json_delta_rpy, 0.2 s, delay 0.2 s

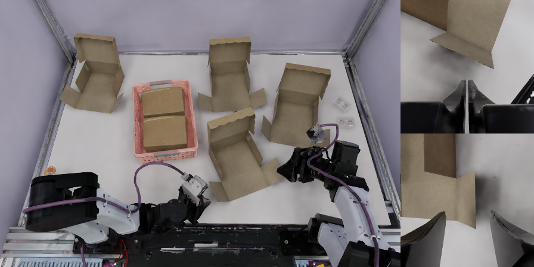R 215 -238 71, 62 55 -57, 33 -83 -45, 51. L 117 12 37, 59 -71 -39, -70 -69 18, 2. Camera -175 11 956, 50 2 -87, 1 -100 -2

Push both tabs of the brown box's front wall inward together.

{"right": {"position": {"x": -1.4, "y": 1.8, "z": -5.8}, "rotation": {"roll": -0.3, "pitch": -0.1, "yaw": -0.1}}, "left": {"position": {"x": 1.8, "y": -4.9, "z": -0.4}}}
